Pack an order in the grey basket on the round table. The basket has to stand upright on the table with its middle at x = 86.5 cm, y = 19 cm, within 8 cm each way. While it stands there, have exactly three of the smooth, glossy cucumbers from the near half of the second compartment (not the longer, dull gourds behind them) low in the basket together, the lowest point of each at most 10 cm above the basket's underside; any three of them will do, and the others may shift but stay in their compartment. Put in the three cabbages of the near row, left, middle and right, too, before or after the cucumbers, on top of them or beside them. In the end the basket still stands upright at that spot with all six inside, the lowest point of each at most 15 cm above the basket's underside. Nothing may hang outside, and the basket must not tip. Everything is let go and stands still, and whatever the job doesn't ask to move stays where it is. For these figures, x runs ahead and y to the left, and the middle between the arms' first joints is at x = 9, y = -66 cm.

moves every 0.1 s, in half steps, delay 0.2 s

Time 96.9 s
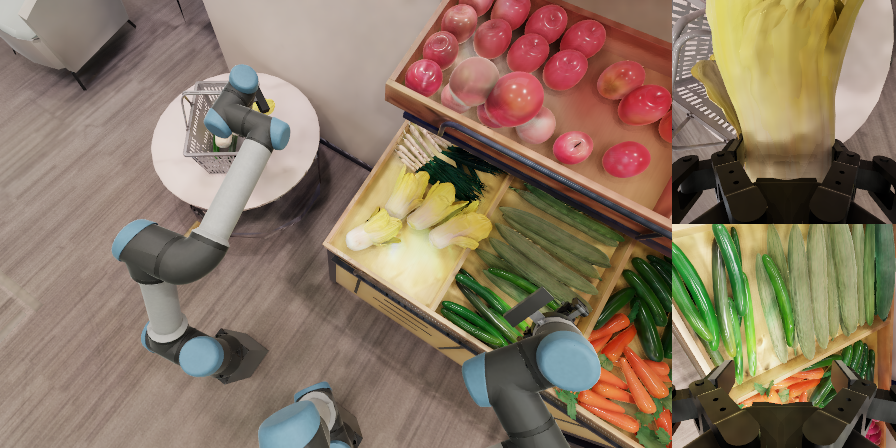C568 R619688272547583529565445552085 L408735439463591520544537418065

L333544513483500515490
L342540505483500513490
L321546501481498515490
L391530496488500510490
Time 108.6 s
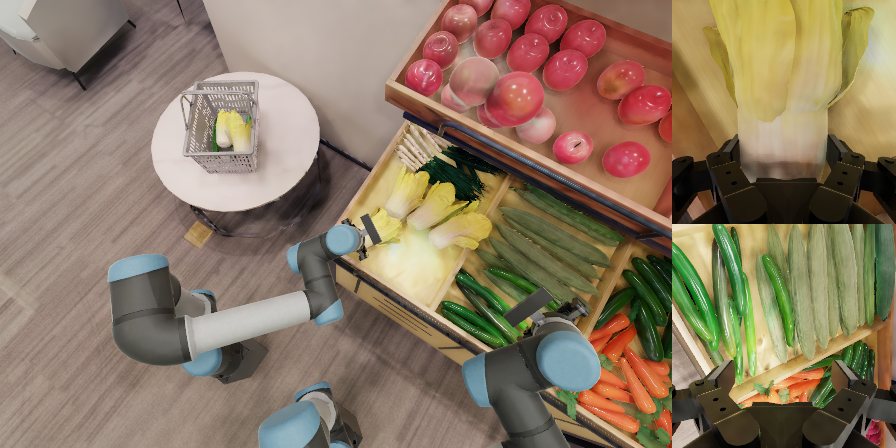C568 R619688272547583529565445552085 L519760343521592532544520412069

hold
hold
L500494500500500500460
L500490500500500500460
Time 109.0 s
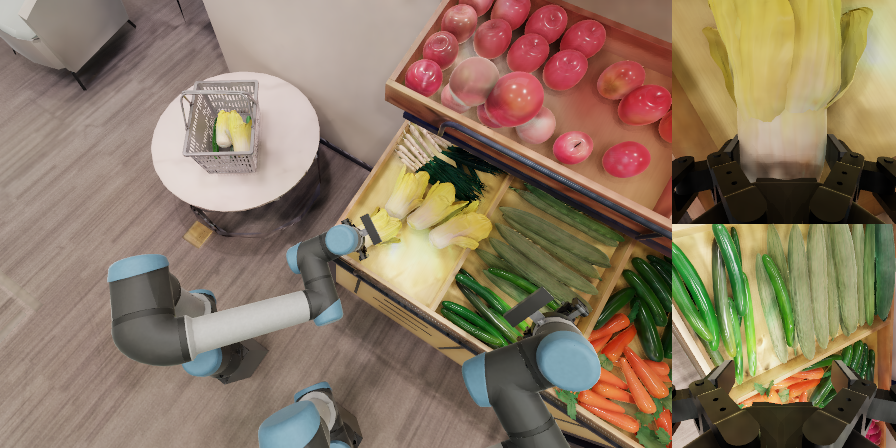C568 R619688272547583529565445552085 L519760343522592532544520412069

L500490500500500500460
L500494500
L500484500
L502474500
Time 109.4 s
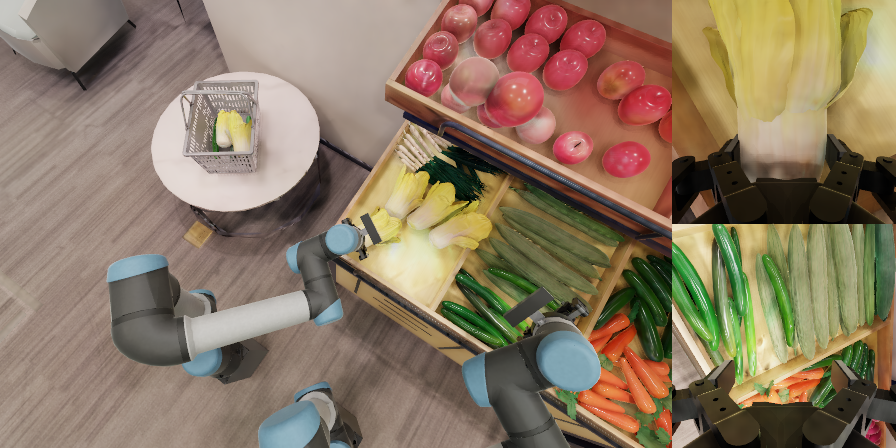C568 R619688272547583529565445552085 L519759343521592532544520412068

L498434498497500495490
L495404493494500491490
L485376491488502486490
L477374492485504485490
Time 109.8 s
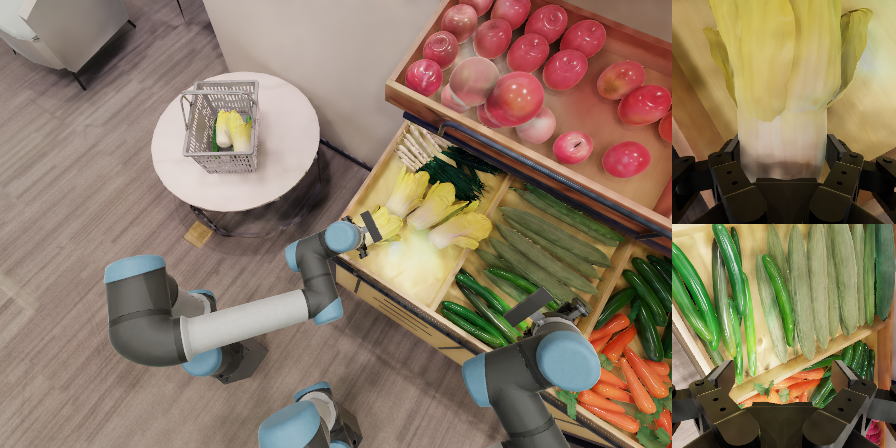C568 R619688272547583529565445552085 L518749342523592530544518412068

L465374504479506482490
L455378512475508479490
L444386526474508475490
L439390533473508472490
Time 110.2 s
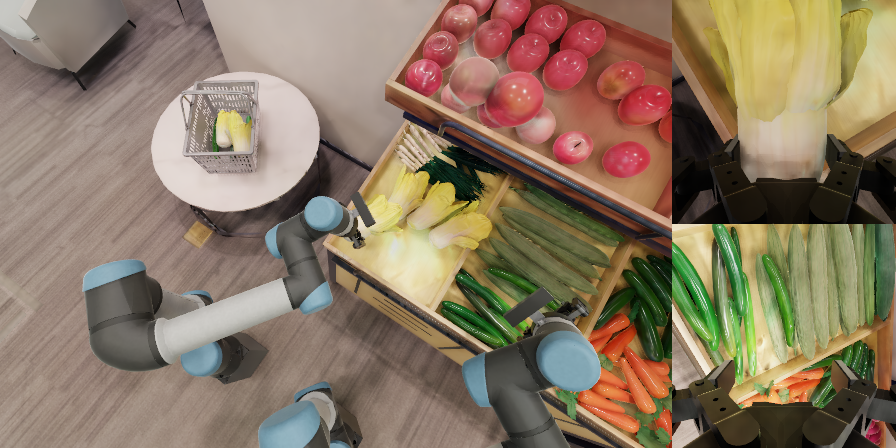C568 R619688272547583529565445552085 L513727342534592518542502409068

L459432525483504483490
L484470511491502492490
hold
hold
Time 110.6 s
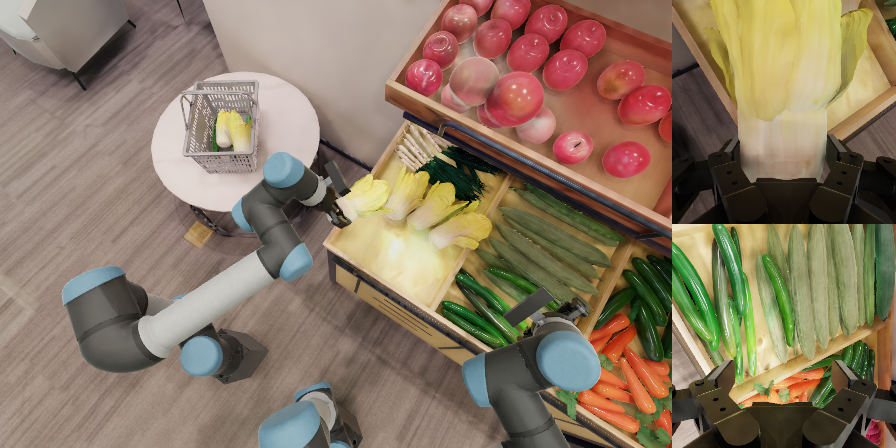C568 R619688272547583529565445552085 L505713347545589506539486409068

hold
hold
L495504515502500502490
L479512559505496507490
L449528621510490514490
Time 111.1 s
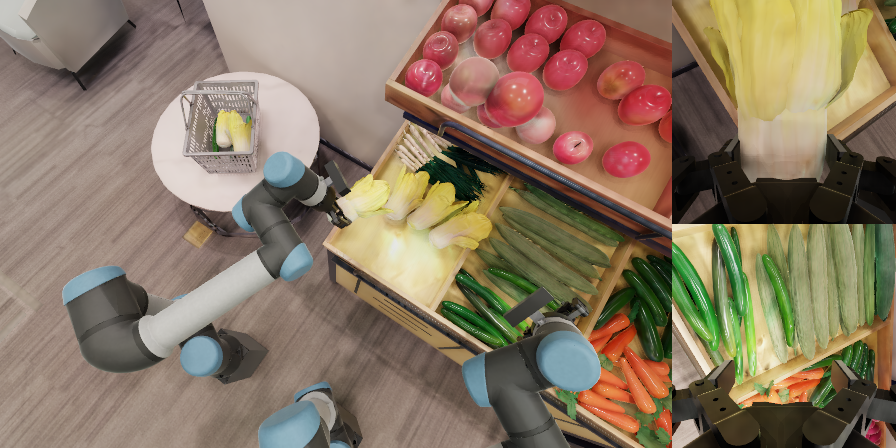C568 R619688272547583529565445552085 L505713347545589506539486409068

L413544683510482520490
L368560728511480529490
L320574755510478534490
L369552667506486523490
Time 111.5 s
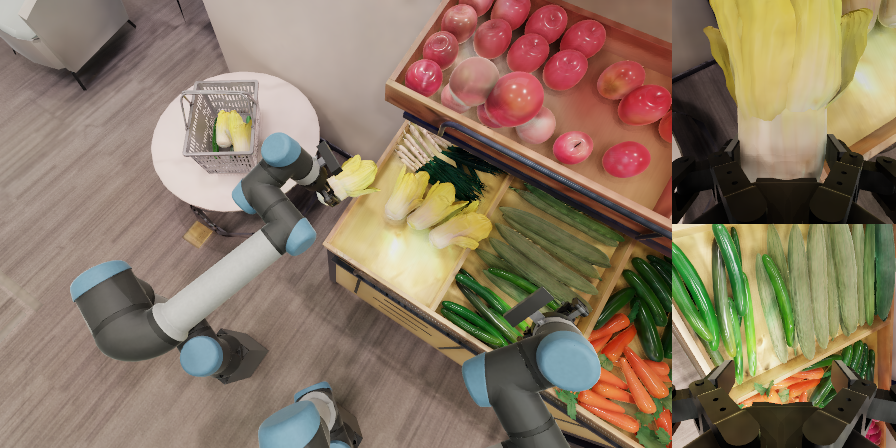C568 R619688272547583529565445552085 L491720376534593515548497412068

L338560667503484525490
L283574681500482531490
L308566657499484526490
L288570633495486528490
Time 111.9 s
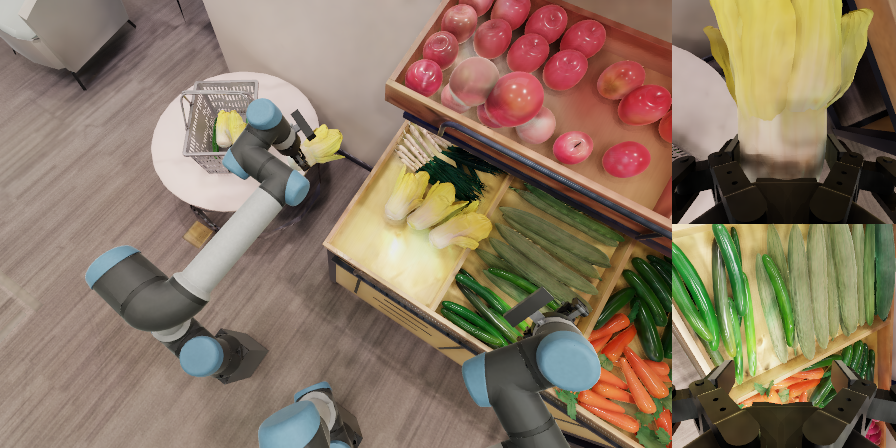C568 R619688272547583529565445552085 L458732412514597520557509418068

L247582625491486529490
L276572609491488525490
L282568577490488521490
L271570561488488520490
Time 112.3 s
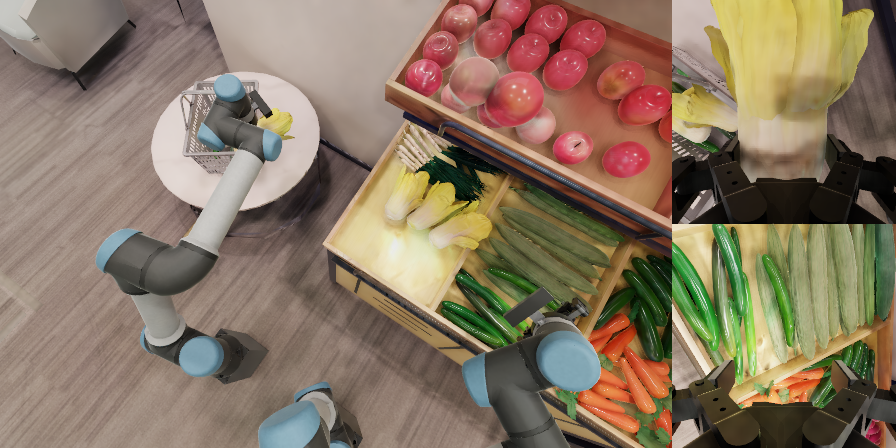C568 R619688272547583529565445552085 L415745436495599516562516423068

L299562552490490519490
L334552528489494514490
L357546516490494510490
L357546514490494510490
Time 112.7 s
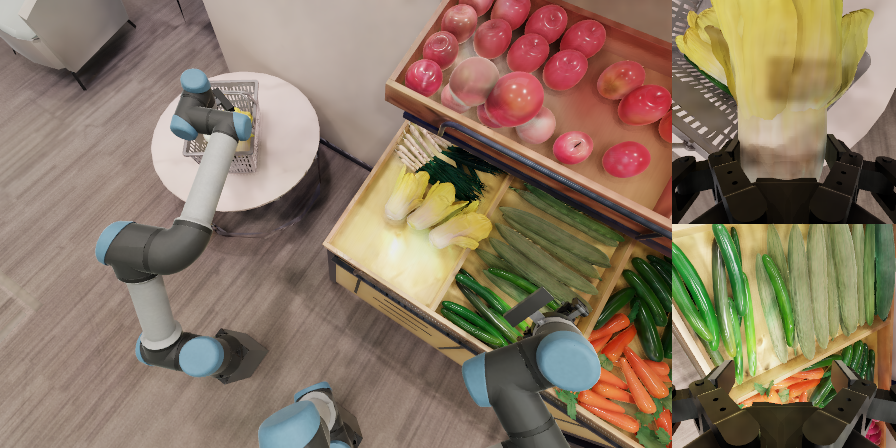C568 R619688272547583529565445552085 L384755444484598510564518425068

L438522505497498506490
L486506501
hold
hold
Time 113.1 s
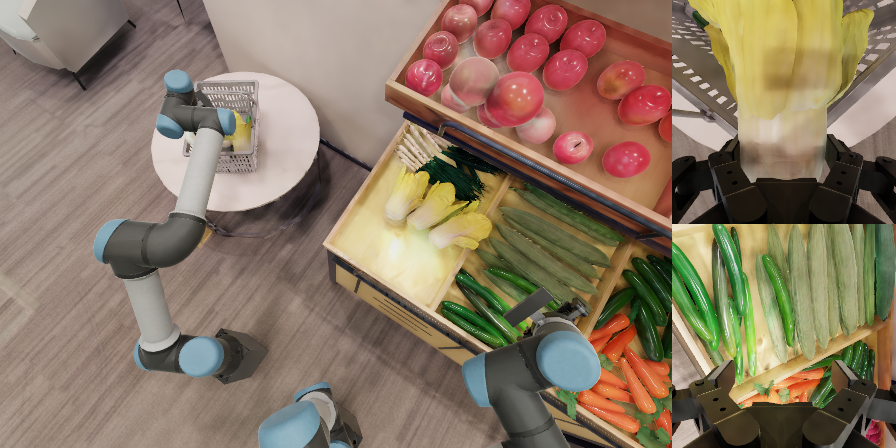C568 R619688272547583529565445552085 L366760445480598506565518426068

hold
L499504504500496498490
L504516513507490495490
L507532526514480490490
L513546537521470488490
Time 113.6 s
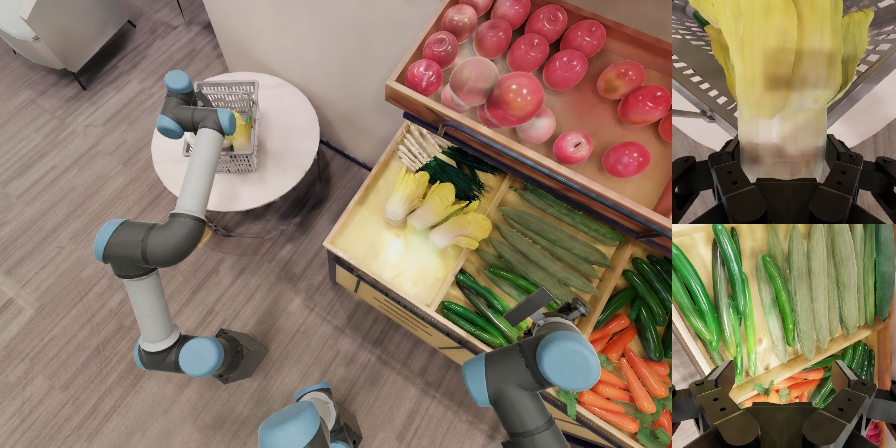C568 R619688272547583529565445552085 L366761446481598507567518428068

L514554545526462482490
L517564550531456477490
L517570550532452471490
L519570548532450469490
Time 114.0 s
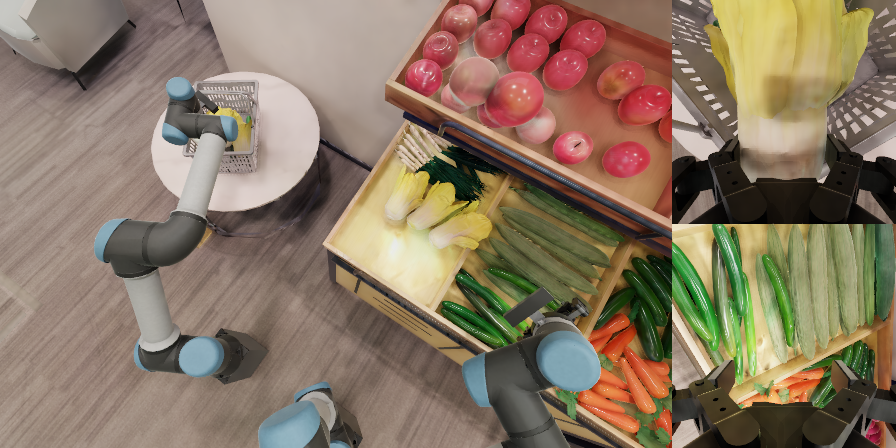C568 R619688272547583529565445552085 L369770454488597519582521447068

L518568544531450467490
L518564536531452465490
L515558527527454462490
L513552519525460464490
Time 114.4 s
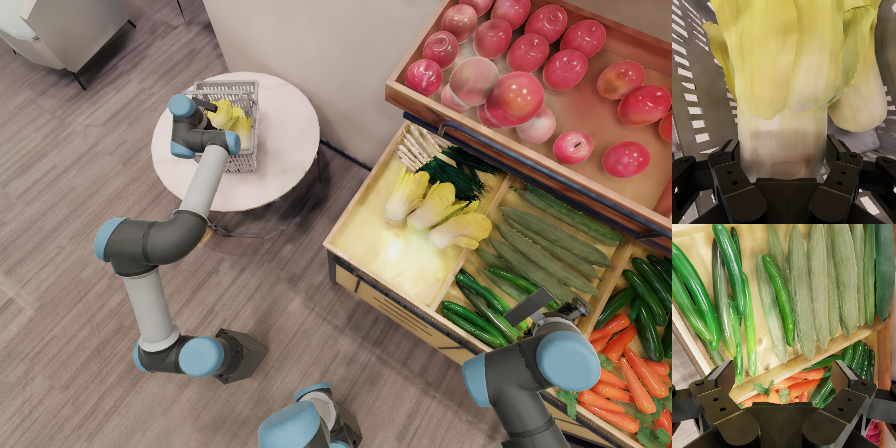C568 R619688272547583529565445552085 L372781463499593538597510480068

L510544514520466467490
L509536508515472472490
L507526503512478478490
L504518501507486485490
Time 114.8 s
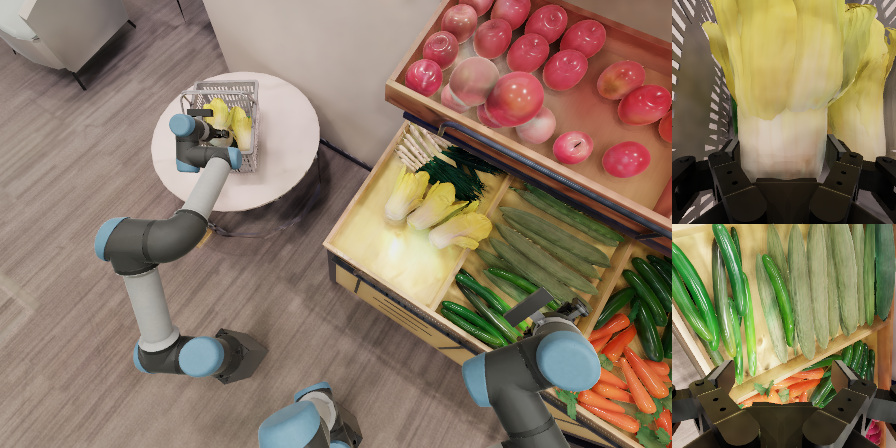C568 R619688272547583529565445552085 L375788466507585552599490503068

L500512498503494493490
L498510498
L500508498
L500506500
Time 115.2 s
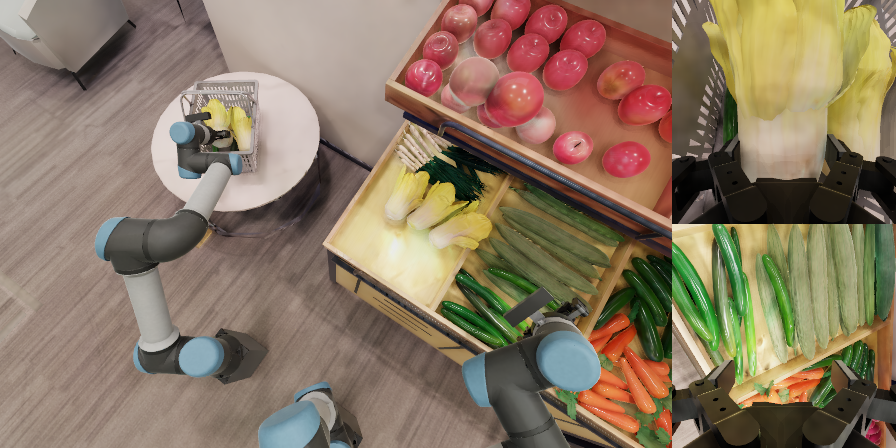C568 R619688272547583529565445552085 L375789466509583555598483508068

L500506500
hold
hold
hold
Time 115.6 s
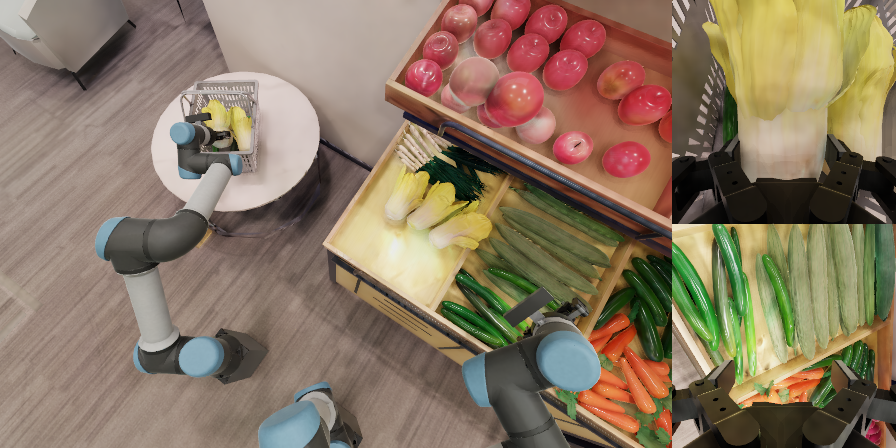C568 R619688272547583529565445552085 L375790466510583555598483508068

L500500500500500500517
L500500500500500500517
L500500500500500500517
L500498500500500500513
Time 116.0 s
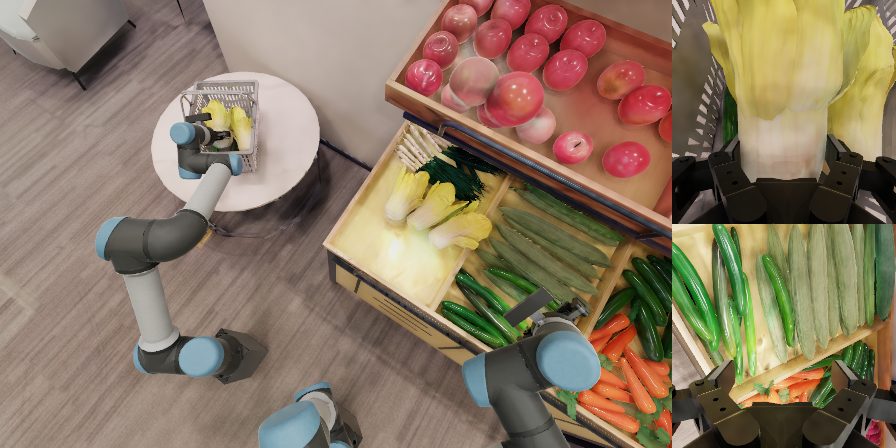C568 R619688272547583529565445552085 L375790466510583555598483508072

L501454486497502506500
L499408471496502509500
L504372458495504513500
L507370452497502514500
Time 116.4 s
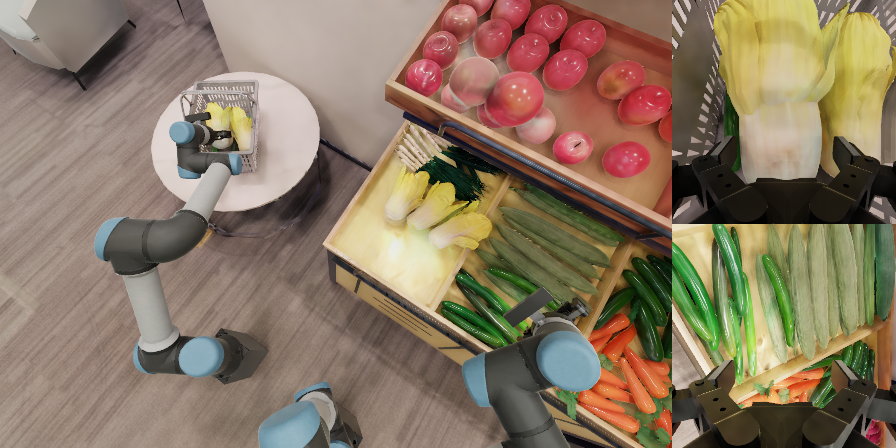C568 R619688272547583529565445552085 L375784464508584553599486508085

L512374445497504514500
L515374442497502514500
L518378436495504513500
L519380432495502513500
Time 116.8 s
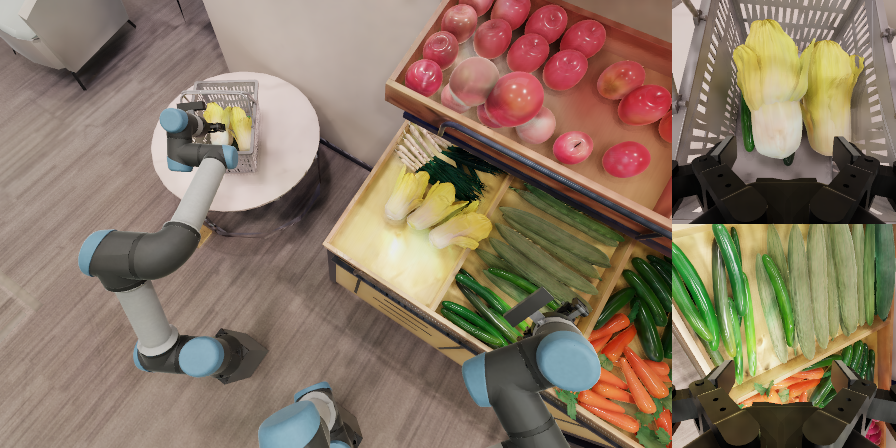C568 R619688272547583529565445552085 L377761455502586551600494506085

L512422456499502508500
L508462481
L502494498
L502496498
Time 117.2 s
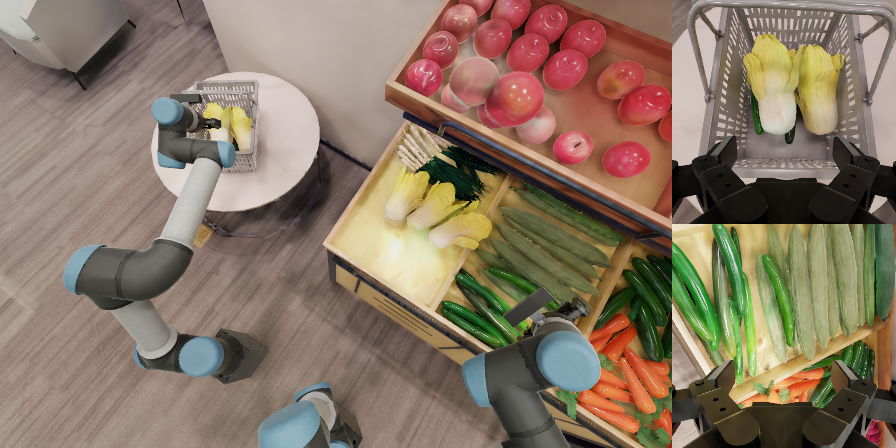C568 R619688272547583529565445552085 L379747446497587550600500506085

L502496498
L502496498
hold
hold
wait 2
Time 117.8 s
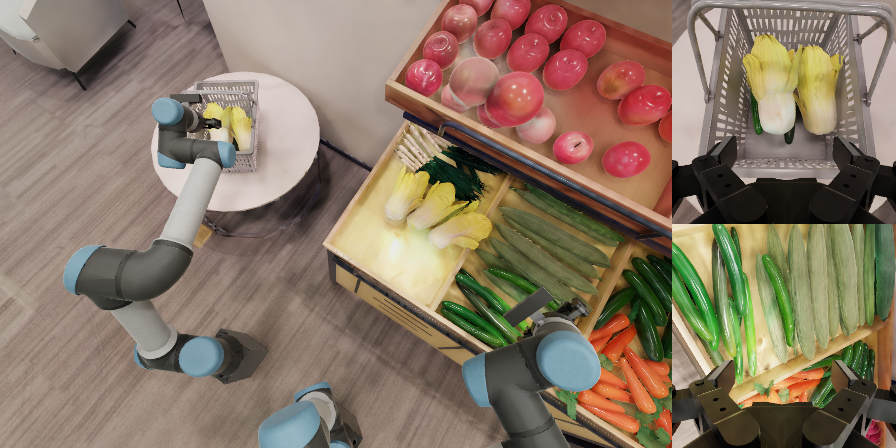C568 R619688272547583529565445552085 L379747446497587550600500505085

hold
hold
hold
hold
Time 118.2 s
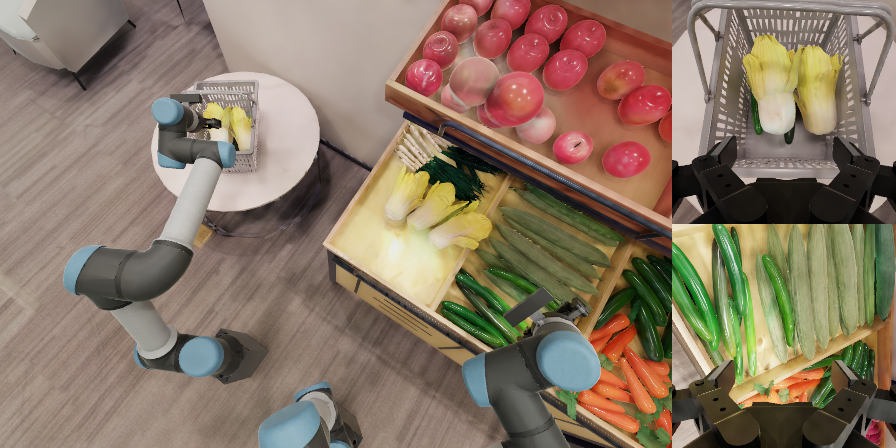C568 R619688272547583529565445552085 L379746446497587550600500505085

hold
hold
hold
hold
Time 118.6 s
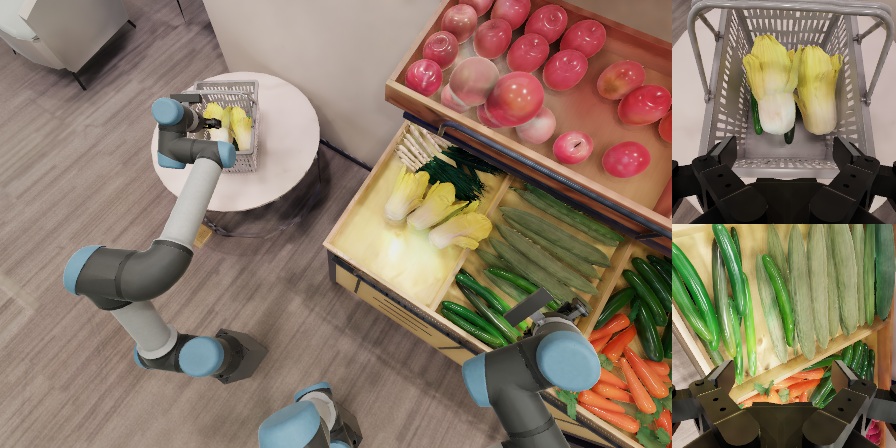C568 R619688272547583529565445552085 L379746446497587550600500505085

hold
hold
hold
hold
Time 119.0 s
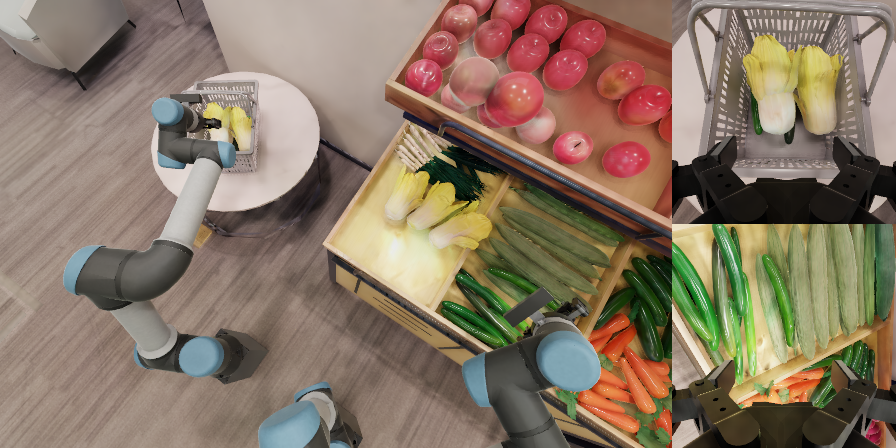C568 R619688272547583529565445552085 L379746446497587550600500505085

done
